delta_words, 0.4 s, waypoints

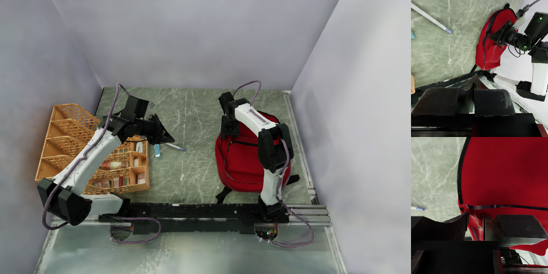R 137 882 531, 1 98 18, 99 1 -11, 30. L -115 718 425, 58 73 36, 70 -68 23, 0. Camera 960, 3 85 52, 100 -3 0

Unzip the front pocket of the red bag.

R right 2 away 1 tipright 1 close 30 L right 0
